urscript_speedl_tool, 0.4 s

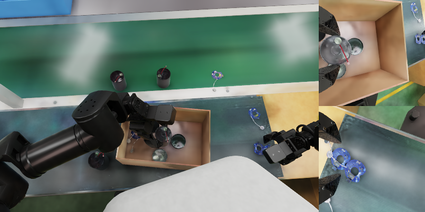R 442 847 152, 0 100 0, -43 0 90, 65. L 14 747 190, 47 88 -12, -24 -1 -97, 58. Camera 861, 0 93 38, 100 0 0

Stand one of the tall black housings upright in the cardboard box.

speedl(in_tool([0.001, -0.001, 0.006, 0.00, 0.00, 0.00]), a=5) # right
rq_move(79) # right
speedl(in_tool([-0.018, 0.000, 0.031, 0.00, 0.00, 0.00]), a=5) # left
rq_move(114) # left
